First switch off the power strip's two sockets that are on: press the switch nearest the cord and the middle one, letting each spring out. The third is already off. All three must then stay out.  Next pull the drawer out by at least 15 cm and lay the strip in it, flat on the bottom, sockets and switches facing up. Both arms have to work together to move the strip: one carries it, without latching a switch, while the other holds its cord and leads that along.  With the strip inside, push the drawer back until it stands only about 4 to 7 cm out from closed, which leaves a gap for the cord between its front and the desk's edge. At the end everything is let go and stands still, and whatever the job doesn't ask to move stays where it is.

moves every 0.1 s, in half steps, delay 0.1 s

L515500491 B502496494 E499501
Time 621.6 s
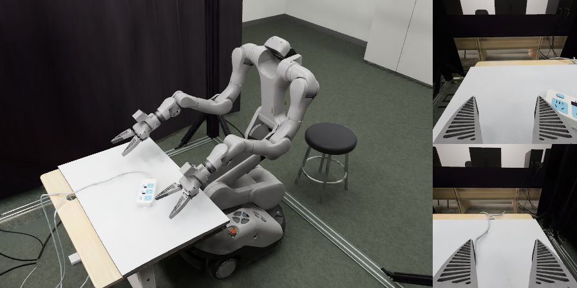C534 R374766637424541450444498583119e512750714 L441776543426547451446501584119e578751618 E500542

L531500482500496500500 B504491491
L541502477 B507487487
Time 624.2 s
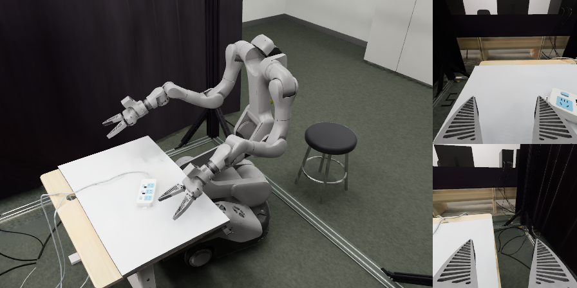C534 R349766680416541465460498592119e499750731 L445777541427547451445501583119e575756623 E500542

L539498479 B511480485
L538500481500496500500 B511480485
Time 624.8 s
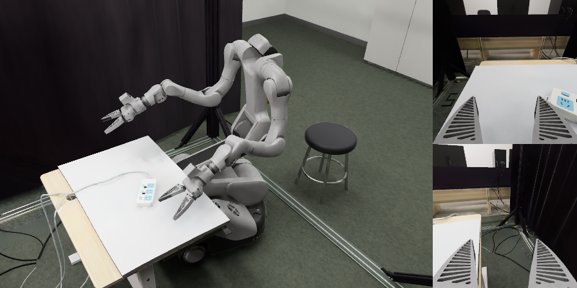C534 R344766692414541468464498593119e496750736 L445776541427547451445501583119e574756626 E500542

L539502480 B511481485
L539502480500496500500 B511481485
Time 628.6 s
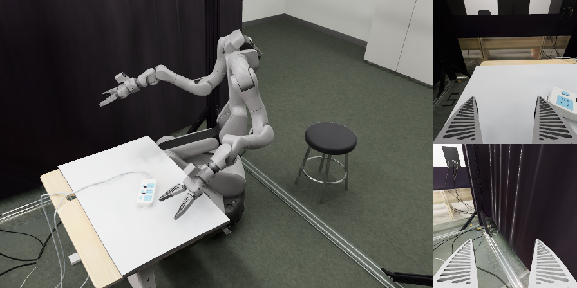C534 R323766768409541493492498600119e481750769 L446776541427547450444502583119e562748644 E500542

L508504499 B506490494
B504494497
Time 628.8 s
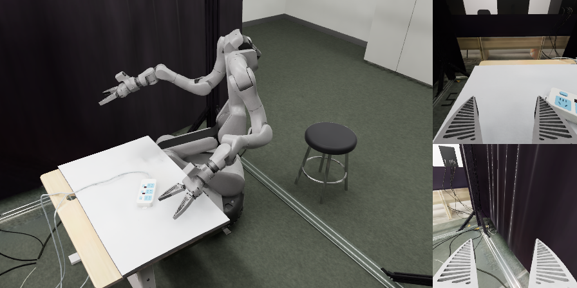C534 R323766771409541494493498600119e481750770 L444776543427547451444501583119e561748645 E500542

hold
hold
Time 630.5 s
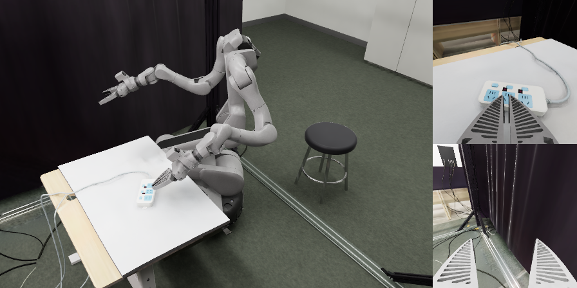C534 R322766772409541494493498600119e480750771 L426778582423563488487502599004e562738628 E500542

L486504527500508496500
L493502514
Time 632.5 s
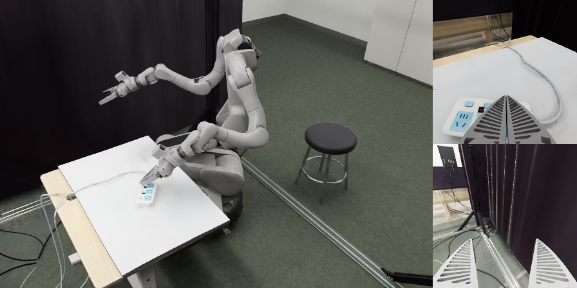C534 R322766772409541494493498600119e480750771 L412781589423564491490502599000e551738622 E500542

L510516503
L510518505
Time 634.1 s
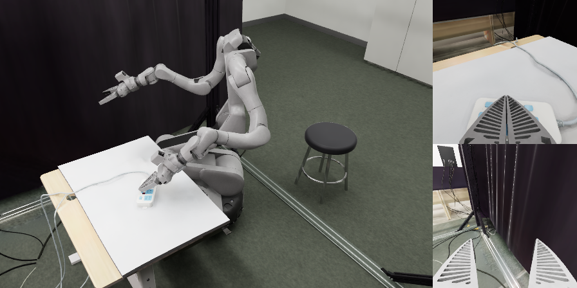C534 R322766772409541494493498600119e480750771 L412781578424564491490502599000e552732616 E500542

L508516508
L508518506
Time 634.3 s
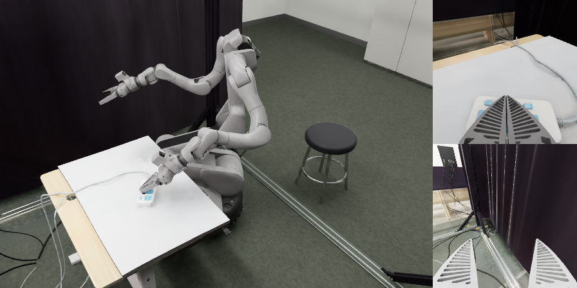C534 R322766772409541494493498600119e480750771 L413782578423564491490502600000e553732617 E500542

L510522507
L514526509
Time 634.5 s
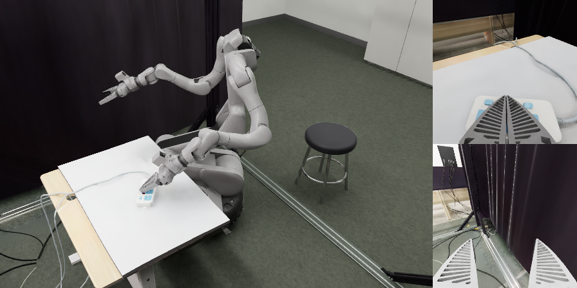C534 R322766772409541494493498600119e480750771 L412782578423563491491503600000e553732618 E500542

L514526509
L512524509
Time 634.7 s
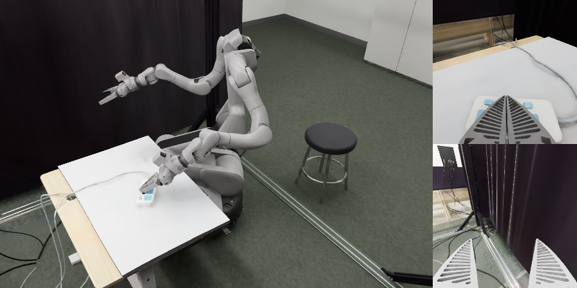C534 R322766772409541494493498600119e480750771 L412782578422562491491503600000e554733618 E500542

L500498502502500494500
L486470497502500494500
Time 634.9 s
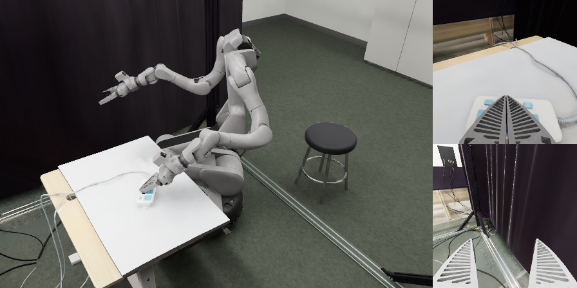C534 R322766772409541494493498600119e480750771 L413782578423563491491503600000e553732617 E500542

L519468515
L554474535
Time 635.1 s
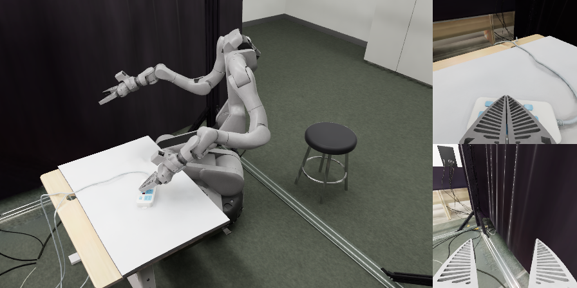C534 R322766772409541495493498600119e481750771 L413777578423563490490503599000e554732617 E500542

L570506546
L564518541
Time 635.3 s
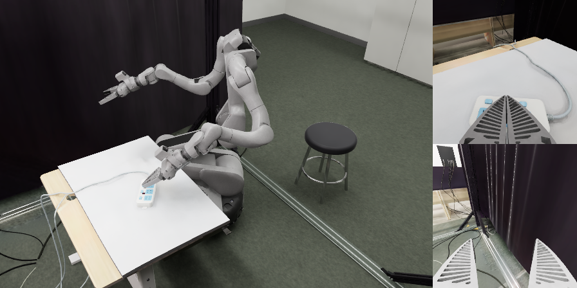C534 R322766773409541495493498600119e481750771 L419777582423564491490503599000e558732620 E500542

L537512526e539490516
L513506515e518490503
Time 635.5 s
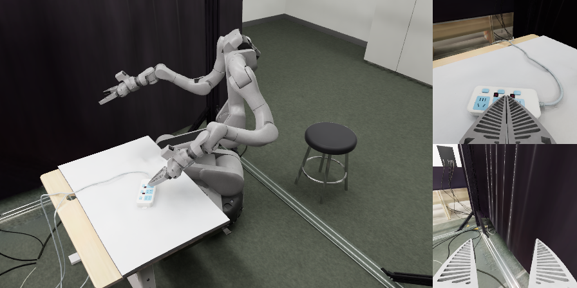C534 R322766772409541495493498600119e481750771 L423778585424564492491502600000e562731622 E500542

L504502502
hold
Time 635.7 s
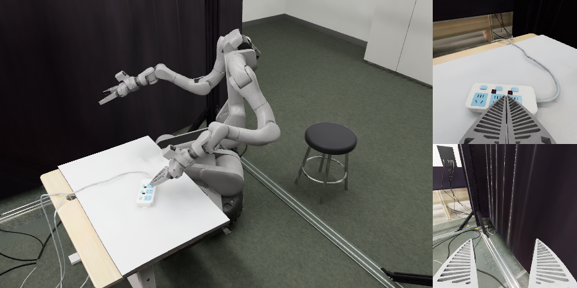C534 R322766772409541495493498600119e481750771 L424779585424564491491502600000e564731622 E500542

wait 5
L511498517500498502514
L525498529500494506509
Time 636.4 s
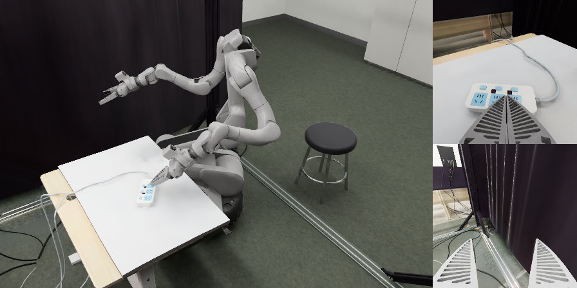C534 R322766772409541495493498600119e481750771 L424778586423563491491503600002e565731624 E500542

L555504561499488510527
L578504586497482514520
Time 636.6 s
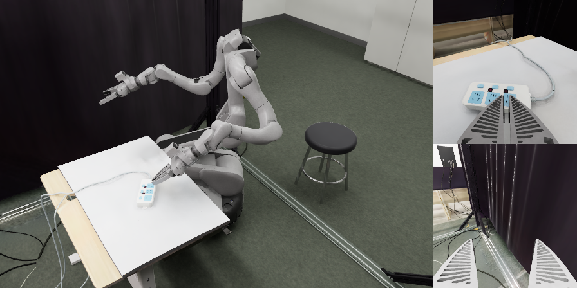C534 R322766773409541495493498600119e481750771 L427777590422561489488503599014e569733629 E500542

L593508601499480514534
L599506601499478516525
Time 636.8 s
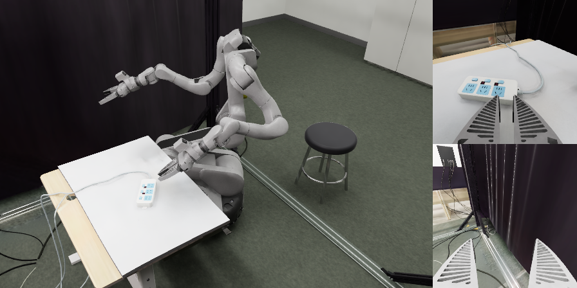C534 R322766773409541495493498600119e481750771 L436777602419555483481503598039e582732648 E500542

L603506595497478516535
L607504590497476514525e595350647
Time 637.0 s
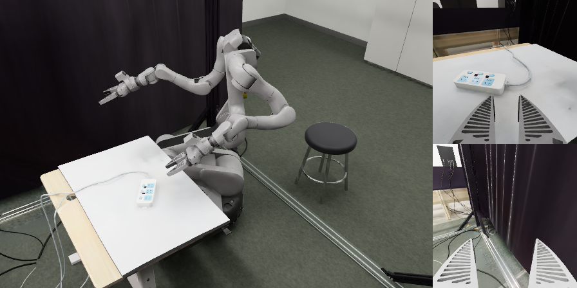C534 R322766773409541495493498600119e481750771 L442777611417551478476503597056e590727661 E500542

L604514580497476512532e569348608
L600522573495478512522
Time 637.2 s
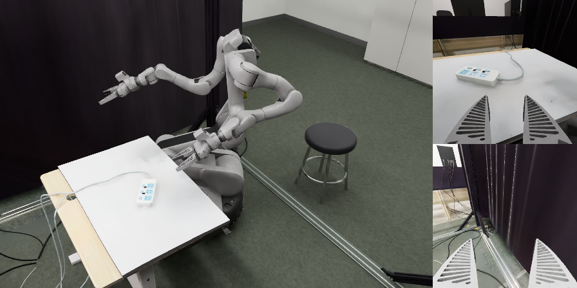C534 R322766772409541495493498600119e481750770 L451777621415545471468501595078e598714676 E500542

L572570550493476512517
L545608528493474512508e479546513
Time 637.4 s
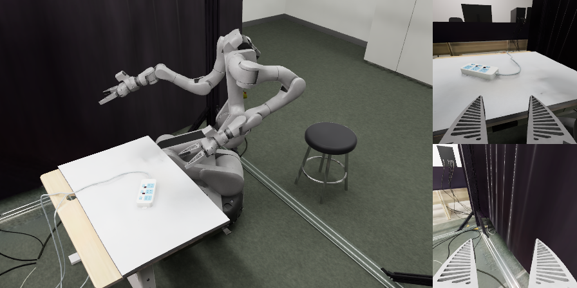C534 R322766772409541495493498600119e481750771 L461782629416539461459502591096e600706684 E500542

L511608517495480512500e471582476
L489590511495490510500
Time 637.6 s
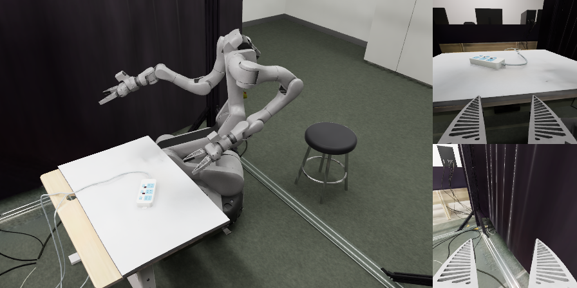C534 R322766772409541495493498600119e481750771 L463791630418536455452501588099e598709685 E500542

L484560507498494508500
L486536505498494506500e482546463
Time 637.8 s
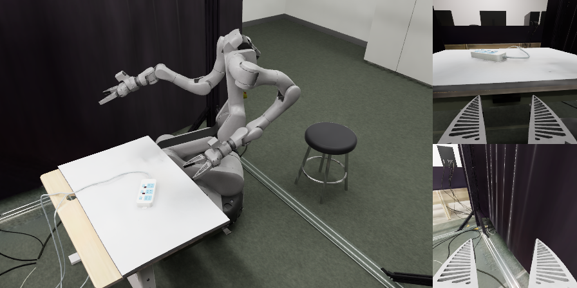C534 R322766772409541495493498600119e481750771 L463801631419532451449501586099e595718683 E500542

L492516502e494524462
L492506508
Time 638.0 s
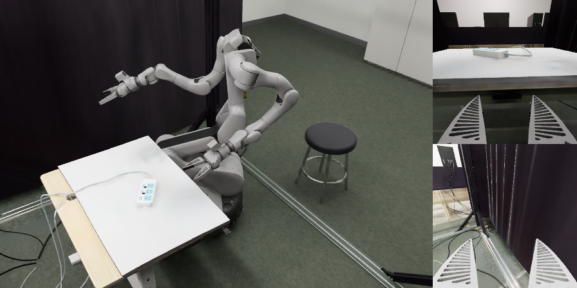C534 R322766772409541495493498600119e481750771 L462802631420531449447501585099e594721680 E500542

L496502504
L498502504
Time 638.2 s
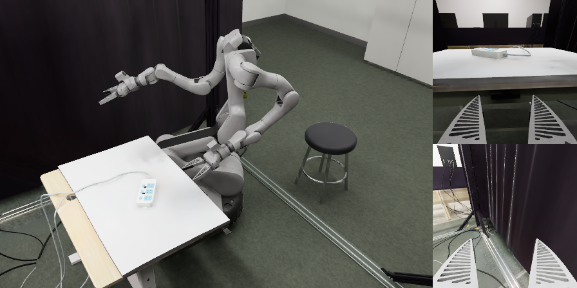C534 R322766772409541495493498600119e481750771 L462802631419531449447501585099e594721679 E500542

L498502504
L498502504
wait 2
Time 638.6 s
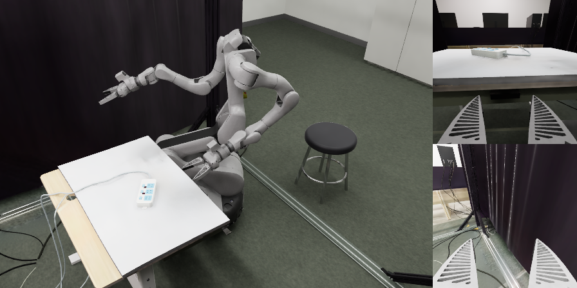C534 R322766772409541495493498600119e481750771 L462802631419531450447501585099e594721679 E500542

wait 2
L490508493500500500493
L481514487500500500493
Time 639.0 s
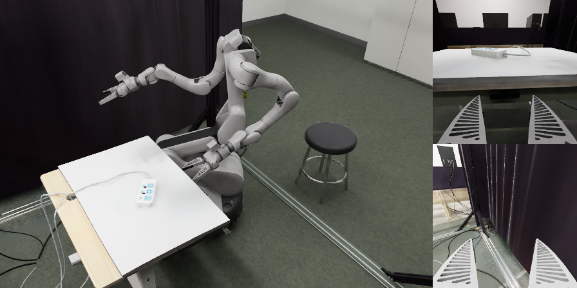C534 R322766772409541495493498600119e481750771 L461803631419531450447501585096e593722679 E500542

L473514479500500498491e489526447
L469512478500500498495e489526435
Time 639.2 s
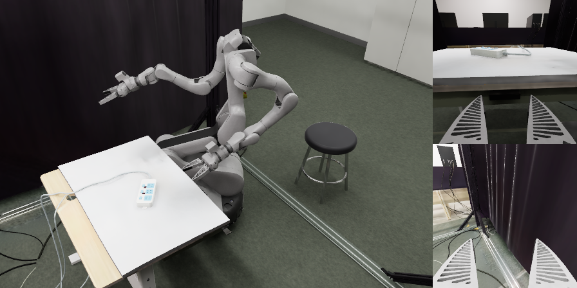C534 R322766772409541495493498600119e481750771 L459805628420531449446501584089e592724675 E500542

L471504486498502500495
L477500489
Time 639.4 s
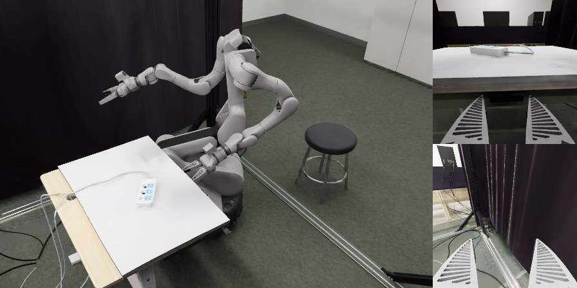C534 R322766772409541495493498600119e480750771 L456805627420531449447501585085e591726671 E500542

L492504494500500500489e495506472
L500502496500500500490e500500468
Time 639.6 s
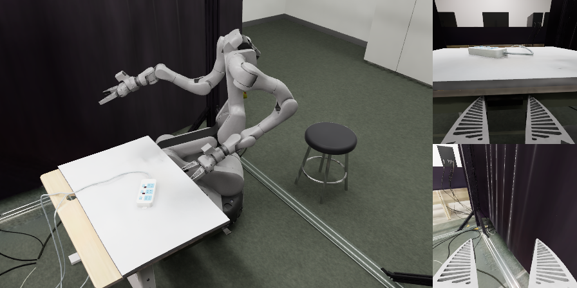C534 R322766772409541495493498600119e480750771 L455805626420531449446501584077e590727669 E500542

L504500506500502500488
L508500506500502500492
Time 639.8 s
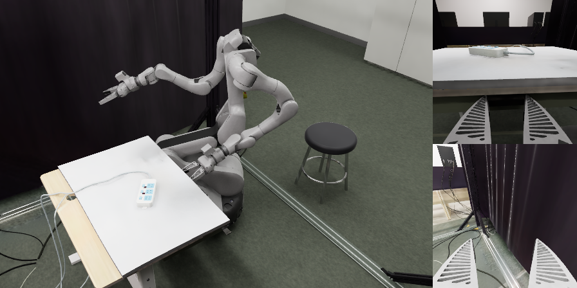C534 R322766772409541495493498600119e480750771 L455805626420531449447501585073e590727667 E500542

L523500517500500500493
L535500526500500500493
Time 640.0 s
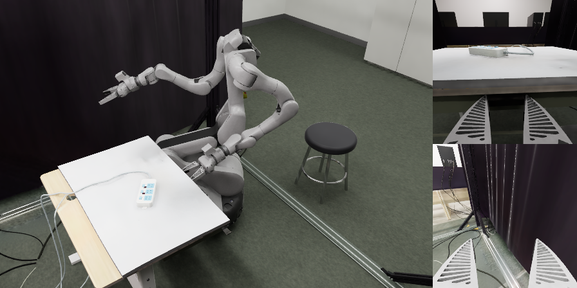C534 R322766772409541495493498600119e480750771 L456805627420531449447501585073e591727667 E500542

L558500541e522468501
L575500554e526460501
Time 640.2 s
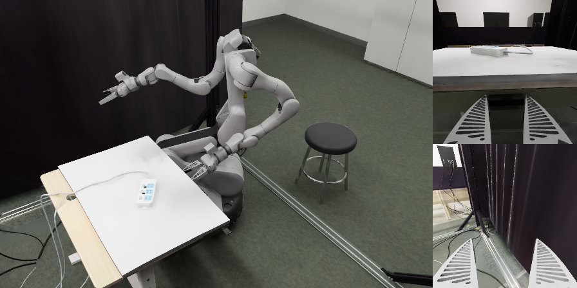C534 R322766772409541495493498600119e481750771 L462805631420531448446501584073e593724667 E500542

L585500561
L585500561
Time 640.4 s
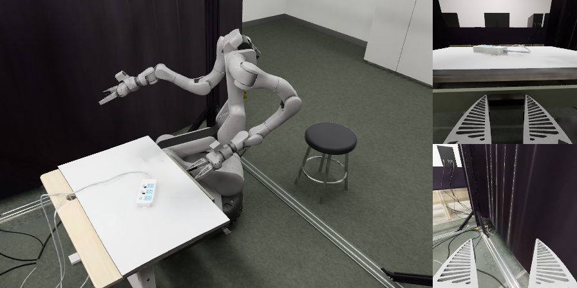C534 R322766772409541495493498600119e481750771 L470805636420530449446501584073e595720668 E500542

L587500563
L587500563e516468503
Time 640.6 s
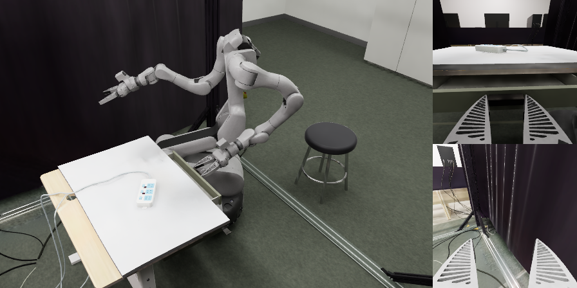C534 R322766772409541495493498600119e481750771 L478805642420530449446501584073e597717670 E500542

L577500556e512476495
L569500552500504498504
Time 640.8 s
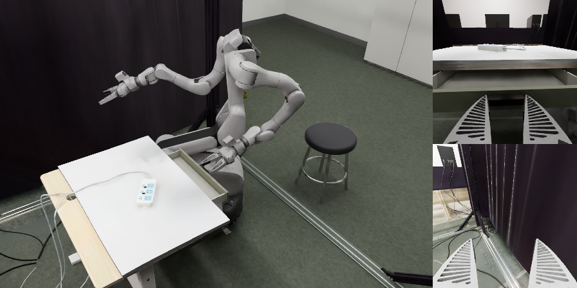C534 R322766772409541495493498600119e481750771 L486805648420530448446501584072e598715671 E500542

L548500537
L533500526
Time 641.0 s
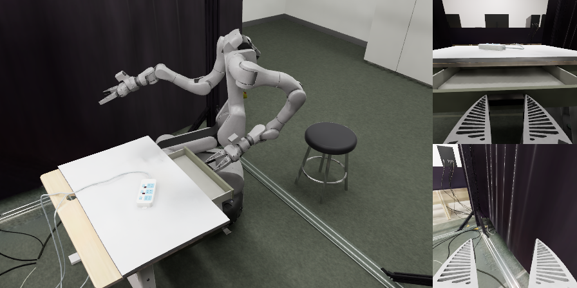C534 R322766772409541495493498600119e481750771 L490805651420531449447501585072e599714671 E500542

L515500515e500500492
L506500508e499502488
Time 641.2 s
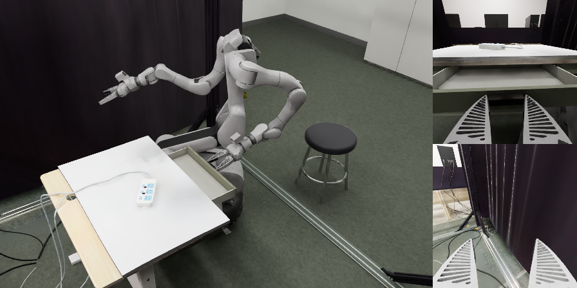C534 R322766772409541495493498600119e481750771 L493805653420531449447501585072e599713671 E500542

hold
hold
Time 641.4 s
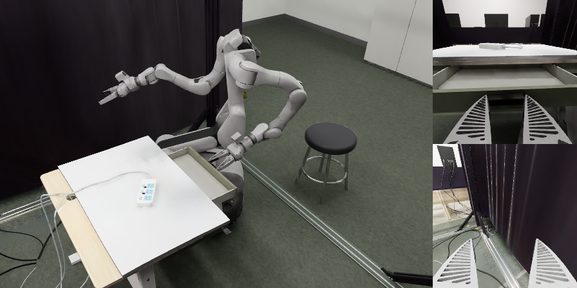C534 R322766772409541495493498600119e481750771 L494805653420531449447501585072e599713670 E500542

hold
hold
R505500490 L498498502500500500521
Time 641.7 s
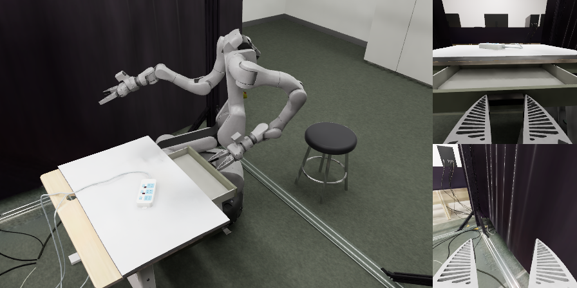C534 R322766772409541495493498600119e481750770 L494805653420531449447501585072e599713670 E500542

R507502478500496500500 L498496502500500500521
R519506453500492498494 L500466504500500500520
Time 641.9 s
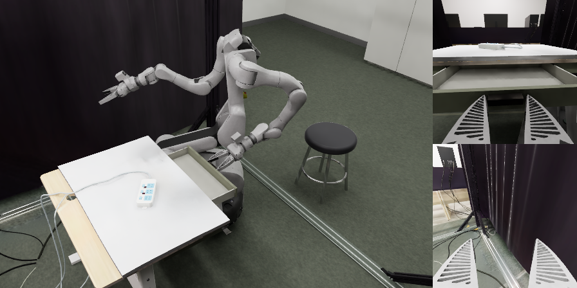C534 R323765771409540494492498600119e481750770 L493805653419531449447501585090e599712670 E500542

R525510439502490496494 L502440506500500500509
R532510422502488496491 L491418480500500500511e526434469
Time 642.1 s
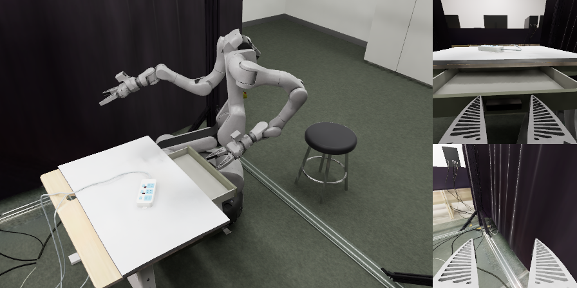C534 R325765764409541491489497599113e482750769 L493799654419530450447501585098e601708669 E500542

R537510412502488496494 L476406455500500498508e523424447
R539512408500486496491 L456430420
